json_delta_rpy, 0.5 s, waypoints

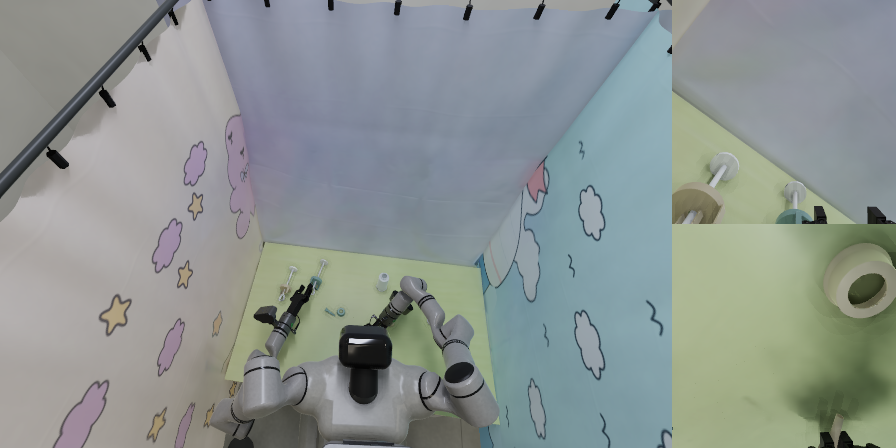R 207 -38 24, -42 48 -77, -76 -66 0, 7. L 389 204 115, 92 -33 -21, -12 -75 65, 40. Camera -91 44 1321, 55 3 -84, 4 -100 -2

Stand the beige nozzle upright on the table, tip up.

{"right": {"position": {"x": 29.0, "y": -6.5, "z": 29.3}, "rotation": {"roll": 10.0, "pitch": -27.7, "yaw": 11.5}, "grip": 0.00}, "left": {"position": {"x": 0.1, "y": 0.0, "z": 0.1}}}
